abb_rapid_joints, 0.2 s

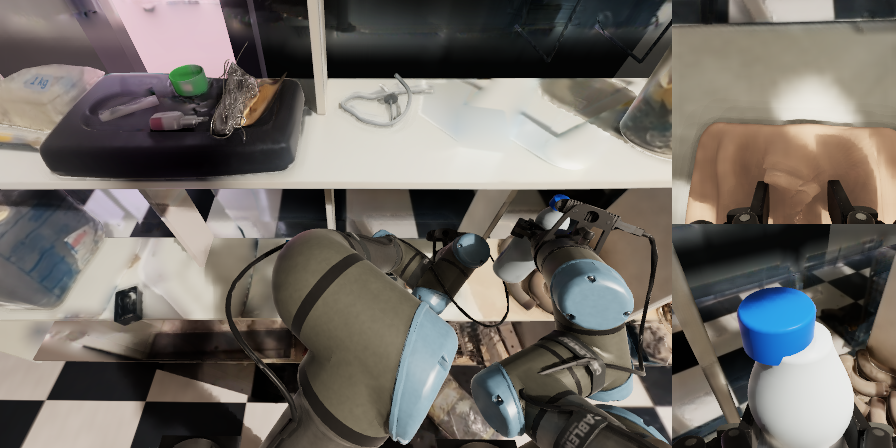R joints -67 -64 -152 -10 49 35, 436 -434 349, 73 -42 -53, -50 -87 0, 57. L joints -132 -141 -86 -29 103 -41, 509 -284 22, 34 0 -94, 0 -100 0, 42. Camera 58 3 868, 60 1 -80, 1 -100 0
T_ROB_R: MoveAbsJ [-67.3,-64.4,-151.8,-10.5,49.1,35.1], vmax, fine, tool0;
T_ROB_R: g_MoveTo 56.9;
T_ROB_L: MoveAbsJ [-132.5,-141.2,-86.4,-29.0,103.1,-41.1], vmax, fine, tool0;
T_ROB_L: g_MoveTo 41.6;

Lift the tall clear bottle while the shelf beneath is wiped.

T_ROB_R: g_MoveTo 17.1;
T_ROB_L: MoveAbsJ [-133.2,-140.5,-88.0,-28.4,103.2,-41.8], vmax, fine, tool0;
T_ROB_L: g_MoveTo 0.9;
